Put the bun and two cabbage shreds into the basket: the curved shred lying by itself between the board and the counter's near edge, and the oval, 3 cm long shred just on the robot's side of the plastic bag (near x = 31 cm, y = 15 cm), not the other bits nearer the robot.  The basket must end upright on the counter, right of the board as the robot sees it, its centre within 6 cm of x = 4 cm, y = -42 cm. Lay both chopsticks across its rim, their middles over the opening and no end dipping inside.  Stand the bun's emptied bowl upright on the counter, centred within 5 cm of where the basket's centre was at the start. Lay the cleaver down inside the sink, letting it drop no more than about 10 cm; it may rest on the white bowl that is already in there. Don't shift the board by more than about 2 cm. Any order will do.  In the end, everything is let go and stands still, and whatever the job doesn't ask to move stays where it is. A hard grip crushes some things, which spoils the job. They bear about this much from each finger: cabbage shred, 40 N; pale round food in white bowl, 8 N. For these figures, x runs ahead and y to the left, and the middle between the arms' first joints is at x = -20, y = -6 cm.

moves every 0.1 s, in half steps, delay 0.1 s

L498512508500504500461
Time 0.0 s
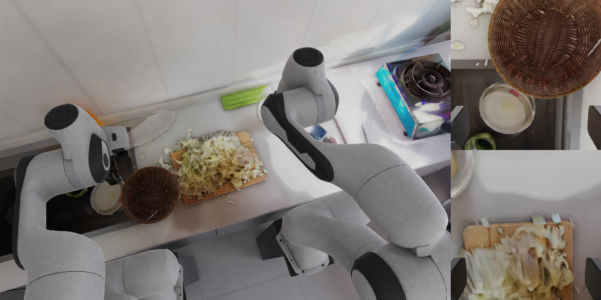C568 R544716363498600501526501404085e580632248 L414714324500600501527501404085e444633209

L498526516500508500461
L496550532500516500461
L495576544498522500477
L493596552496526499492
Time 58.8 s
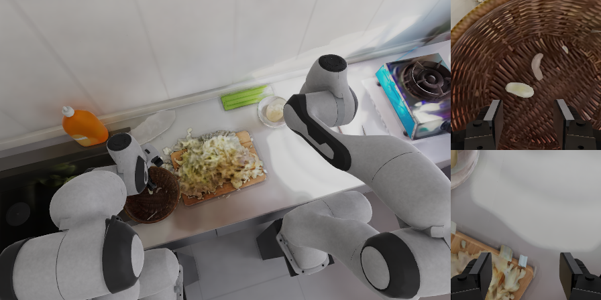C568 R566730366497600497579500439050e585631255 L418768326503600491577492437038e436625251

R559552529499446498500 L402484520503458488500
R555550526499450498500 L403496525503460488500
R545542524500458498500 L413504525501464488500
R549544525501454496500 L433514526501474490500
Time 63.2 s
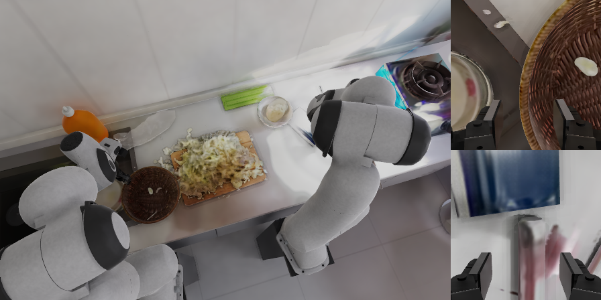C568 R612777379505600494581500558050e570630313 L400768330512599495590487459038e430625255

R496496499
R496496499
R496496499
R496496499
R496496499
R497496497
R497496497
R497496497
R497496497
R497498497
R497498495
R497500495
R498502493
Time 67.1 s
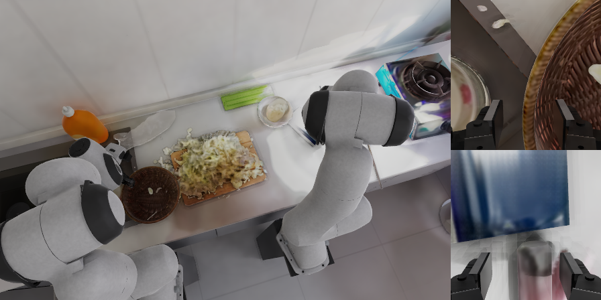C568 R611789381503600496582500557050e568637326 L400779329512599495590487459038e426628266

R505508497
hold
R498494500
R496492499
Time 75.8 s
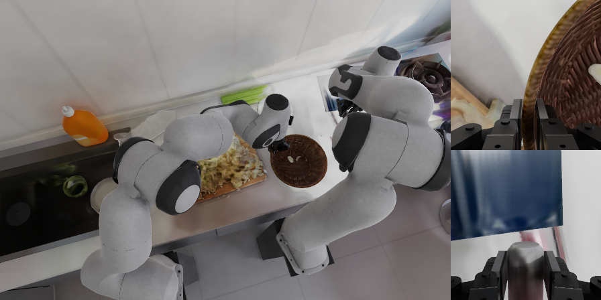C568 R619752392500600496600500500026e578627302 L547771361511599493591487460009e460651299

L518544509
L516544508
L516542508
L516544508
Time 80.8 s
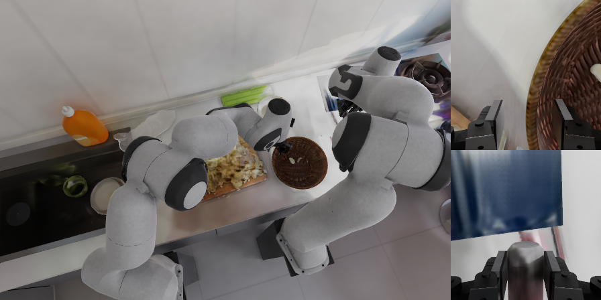C568 R619752391500600496600500501026e578627301 L549774363510599496590489459036e462653300

R473498493 L485414494
R448494487502500500490 L471420491496502499500
R425492479504500501490 L461428490496506501500
R404490473 L449430491496506501500
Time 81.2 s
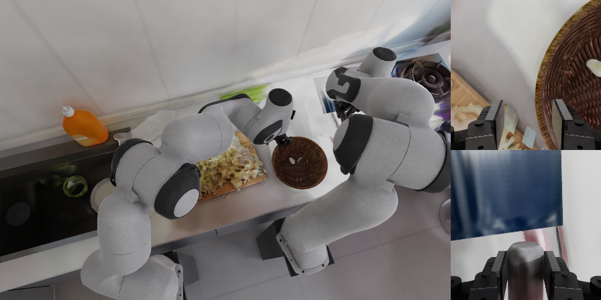C568 R615752390502600495600498505026e579627298 L545761365508600498591492459036e459647295

R409490475505502505490 L457442491496506501500
R406490472505500505490 L449442489496506501500
R407490470505500505490 L445442488498508501500
R401490468503500503490 L437438488498510501500
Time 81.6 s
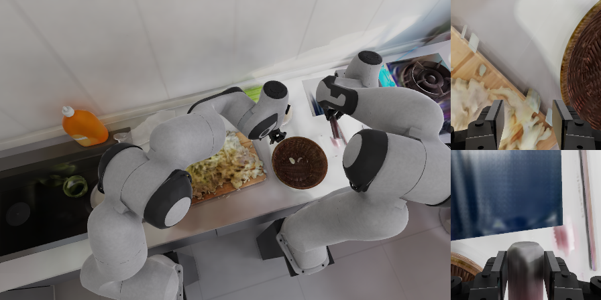C568 R601751386501600496600499508026e582626290 L535752366504600499590496456036e455640289

R416492472 L447448489498508500500
R414492472503502503490 L443446488498508500500
R413492469501500502490 L442444485498508501500
R405492467 L436442486498510501500
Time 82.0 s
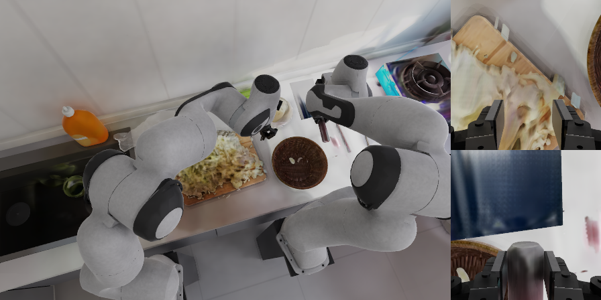C568 R591750383501600497599499510026e584626284 L526745366501600501589499454036e452636283

R419494471 L448450485496508499500
R415492468502502500490 L443456481497510497500
R416492466502500500490 L436462475497512497500
R406492464 L425466470497514497500
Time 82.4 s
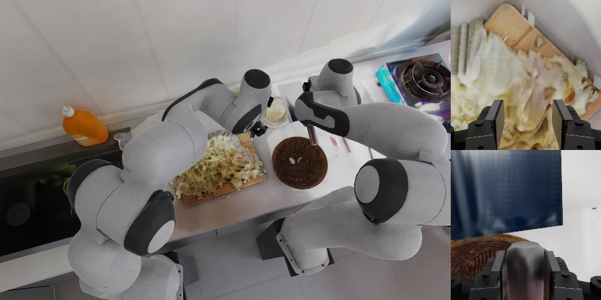C568 R577750379501600498599499513026e585626279 L514738365498600502587502450036e448632275

R420492467500500502490 L437472472497512497500
R418492467 L434474469497514495500
R416494466500500502490 L430476466495514495500
R408492464 L423476464496516493500
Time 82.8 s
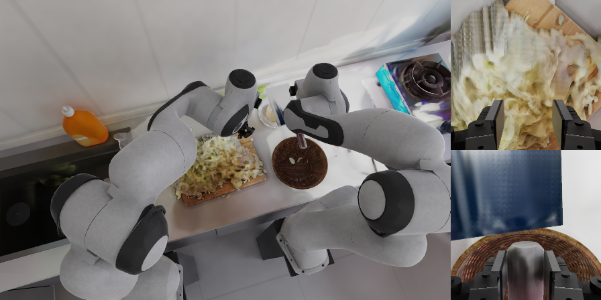C568 R567749376501600499599499516026e585626276 L504736363497600501584503446036e446629268

R420494467 L436480469496514493500
R416494464500502502490 L434478469498514493500
R412494463 L434478469498514493500
R405494461499502504490 L428476467498516493500
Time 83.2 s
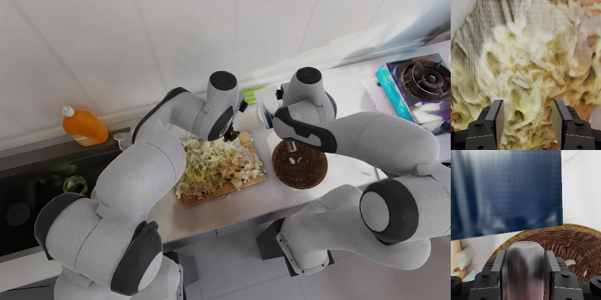C568 R554748372502600501598498519026e586626275 L490734359497600500580503440036e444626258

R416494464 L441478471498514491500
R412496465497502505490 L438476470498514491500
R408496464497502505490 L436476469498514491500
R398496462497500505490 L430476468498516491500
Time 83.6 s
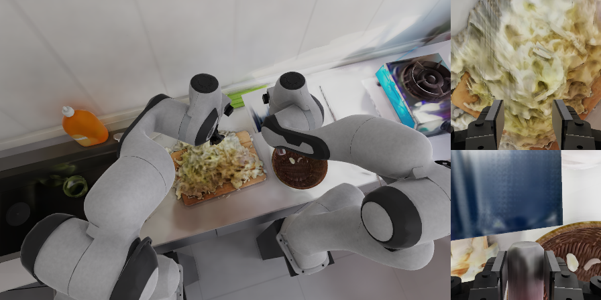C568 R544748369502600502597497522026e585626274 L480732356497600500577503436036e443625251

R412498465497502505490 L443478473500514492500
R410500465495502505490 L441476473500514492500
R409502467495502505490 L439476472500516492500
R401504466495502505490 L433474471499518489500
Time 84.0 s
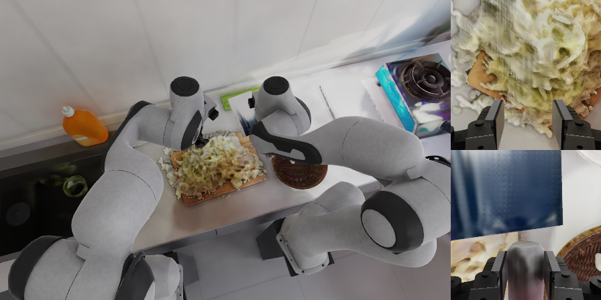C568 R531747364501600502596498527026e584626275 L466730352496600500572503431036e442625243

R393506466495502503490 L427474469499518489500
R391508468493500502490 L424474468501518490500
R390510472494500500490 L425474469501516490500
R389512476492500500490 L425474469501518490500
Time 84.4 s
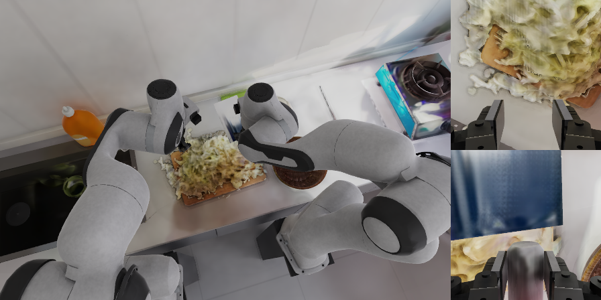C568 R519746359500600503595499530026e583626276 L453728348496600499568502427036e440625236

R386514479492500500490 L425472470501518490500
R384516479492500498490 L424472472502518492500
R384516479492500498490 L422474474502518492500
R382516478492502498490 L420474475501518494500
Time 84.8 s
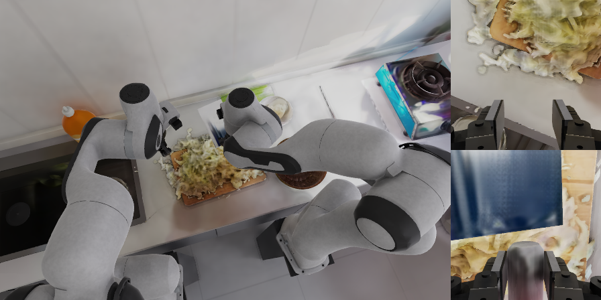C568 R505746355500600503594499535026e578625280 L440726344499600499563500423036e439626230

R382516476492502498490 L418474475501520496500
R382516476492502498490 L414474474502520499500
R382518476492500498490 L412474473502520499500
R383518474492500498490 L412476471502520499500
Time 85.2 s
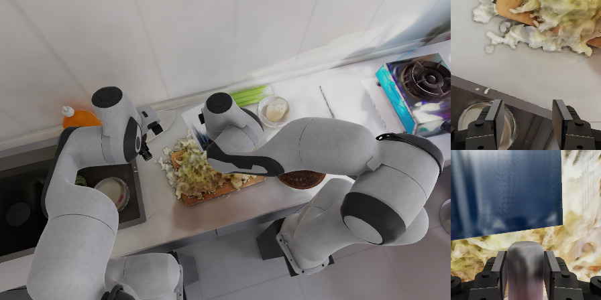C568 R491745352500600503592499539026e571624284 L427723339500600499558499418036e439627225

R381520472492500500490 L413476468502520499500
R381520472492500500490 L415478462502518499500
R382520470492500498490 L416480458502518499500
R380520469492502498490 L417482452502516499500
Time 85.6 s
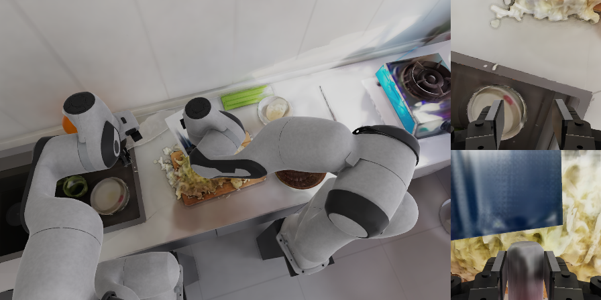C568 R475745348499600504590499544026e562625288 L412721333500600499552499414036e439628220

R380520467490502498490 L420482449502516500500
R380520467490502498490 L421482447502516500500
R383520466490500498490 L423482447502516500500
R383520464489500495490 L423482447502516499500
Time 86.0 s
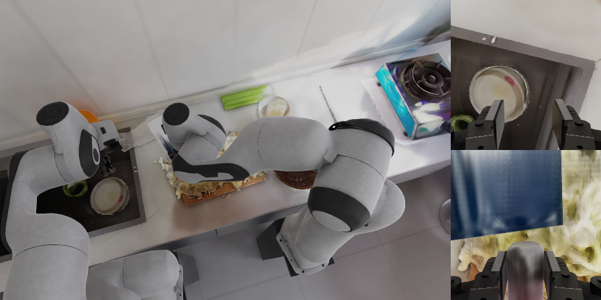C568 R462745345498600505588500547026e554626291 L401720326499600499548499412036e439630216

R386520463489500495490 L421484447502516499500
R386522463489502495490 L421484445502516499500
R386524463489502495490 L419486444502514499500
R386526463489502493490 L421484445502514499500
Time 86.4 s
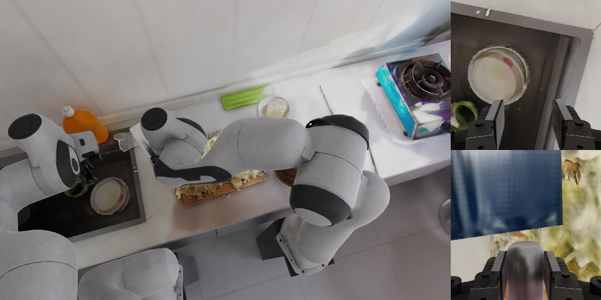C568 R447745341497600504586500551026e545629294 L389719318500600499543499410036e440631212

R386532461489502495490 L421484447502514499500
R388538461488502497490 L419484446502516499500
R390544462488504497490 L418482448502516500500
R392552462488506499490 L416480448500516500500
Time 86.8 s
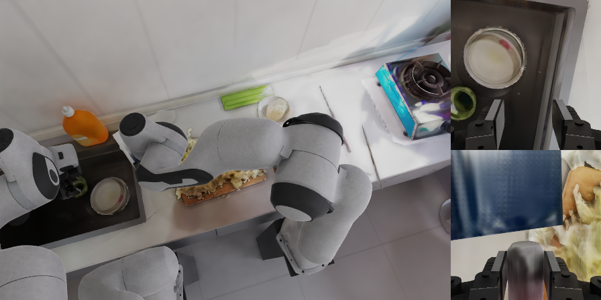C568 R433747336496600503584502553026e536633297 L377719309500600499539499408036e441632210

R392558462486508498490 L414478449500514500500
R392560462485508500490 L412476449500514500500
R393564460485508502490 L410476450500514498500
R393564460485508502490 L408478450500514498500
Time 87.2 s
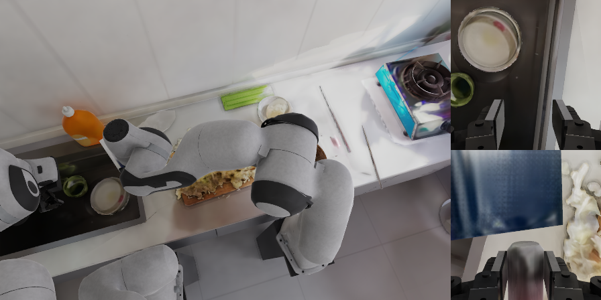C568 R420752333494600500584505554026e527639300 L366718300500600500534500406036e441633208

R391564460484508504490 L406480449500514500500
R389564459486510505490 L414482457498512500500
R387566459486510505490 L423486464496512499500
R387566459486510505490 L429488471494510499500
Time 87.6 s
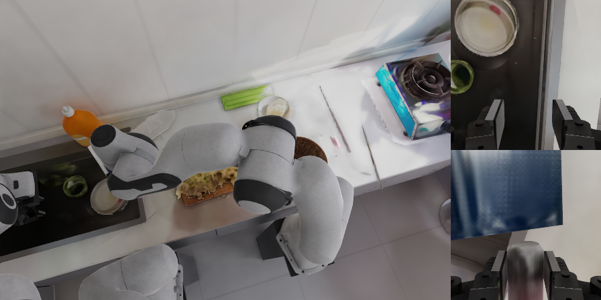C568 R406758328491600497584509554026e517648303 L355716292500600503530502405036e440633207

R389572459484508506490 L444490484494508500500
R391576460484508506490 L459492492494506500500
R394580461486508505490 L469494498494506500500
R411596467487508503490 L475494500494506500500
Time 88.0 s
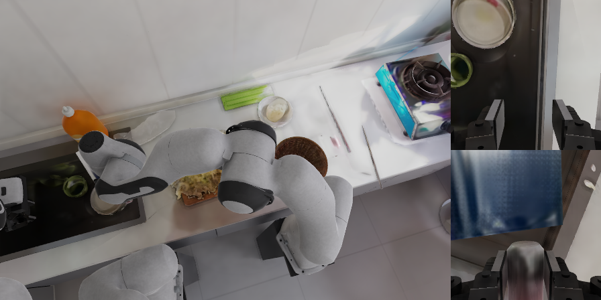C568 R394764325488599494583513554026e509656304 L352716290500600502529502404036e439633208

R425608470489510503490 L475494500494506500500
R437618473489510501490 L475492500494504500500
R450624477490510499490 L477494500
R459626481490508499490 L483496502
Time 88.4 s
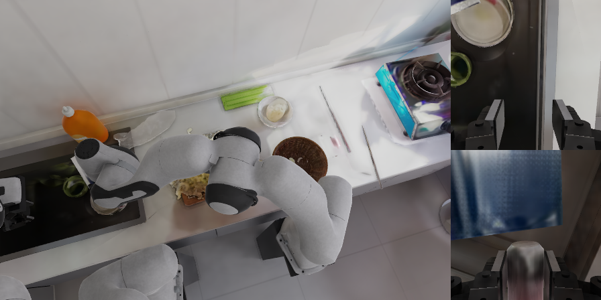C568 R387776323486599492583516553026e502667306 L350715290500600501527501404036e438632210

R465626483492508500490 L491500502
R469626484494508499490
R471626484494506499490 L504500501
R471626484494506499490 L506498501
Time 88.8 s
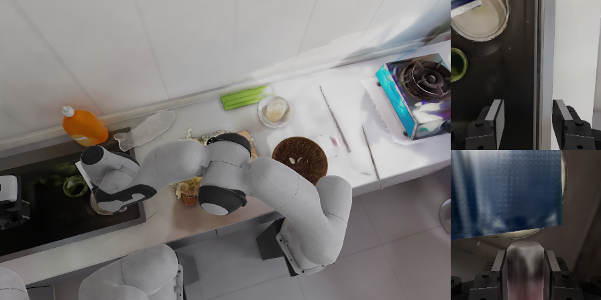C568 R384792323486599491584517552026e497679307 L348716290500600498527498404036e437631213

R470628486496506499490 L508496502
R472624487496506499490 L508496502
R474614487 L508496502
R476602488 L508496502
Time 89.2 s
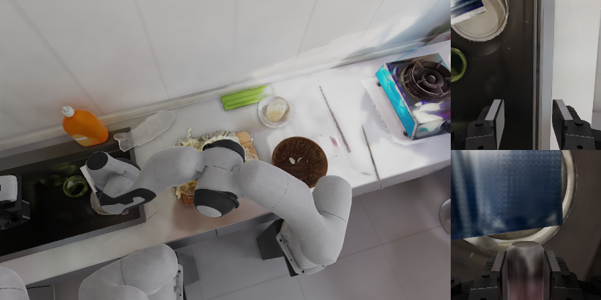C568 R382804323486598490584517551026e494689307 L348716290500600498527498404036e437631213

R480576489 L508496502
R484566490 L508498502
R486558490 L508498502
R490556489 L506500501
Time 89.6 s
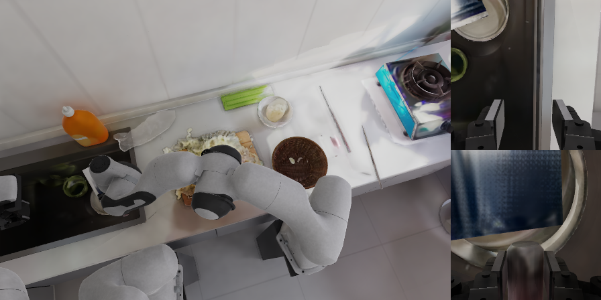C568 R380811323485598489585518550026e493697307 L349715290500600498527499404036e437631212

R493556488 L506502501
R495558486 L505504503
R497556487 L505506503
R497556487 L505506503
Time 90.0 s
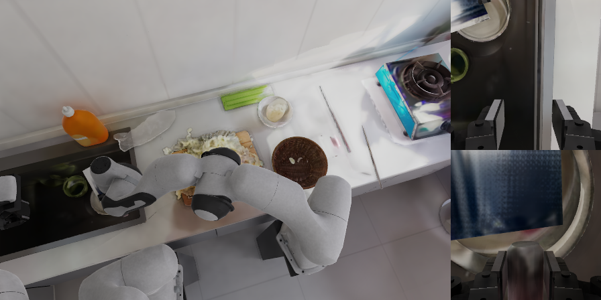C568 R379815323485598489585519550026e492701307 L349715290500600499527499404036e438631212

R499554487 L504504501
R499550487
R501544488
R503538488
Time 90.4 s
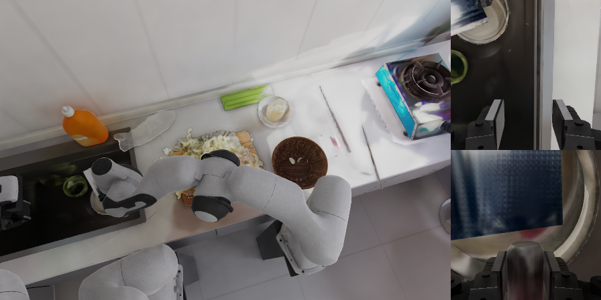C568 R378817323484598489585519550026e492704307 L350715290500600499526499404036e438631211

R505534489
R505532487
R505530489
R502522492
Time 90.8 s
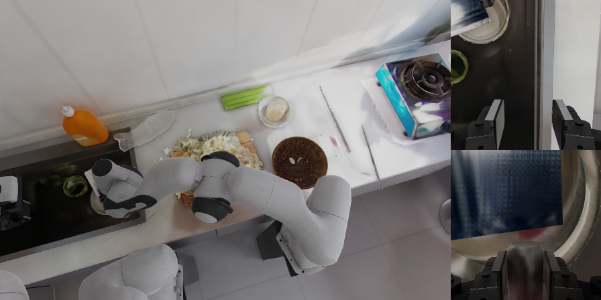C568 R379820322486598489585518550026e492706306 L349715290500600499526499404036e438631211

R499510498
hold
R498492501
R500492502
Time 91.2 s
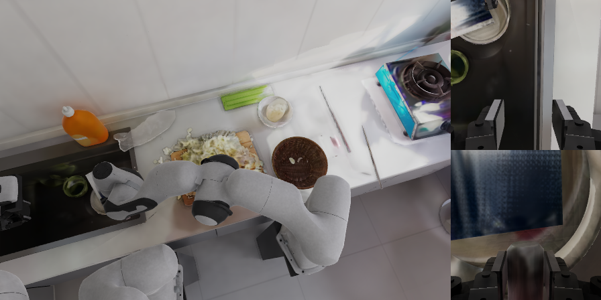C568 R378822322486599490585517550026e492709305 L350715290500600499527499404036e438631211

R502494499
R505498497
R505498497
R505498497
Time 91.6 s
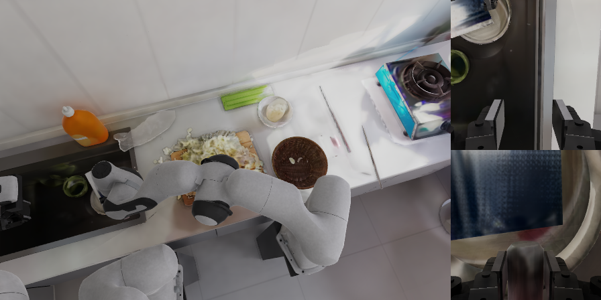C568 R378822322486598490585517549026e492709305 L349715290500600499527499404036e438631211

R505498497500498500518
R505498497500498500518
R505498497500498500518
R505498497500498500511
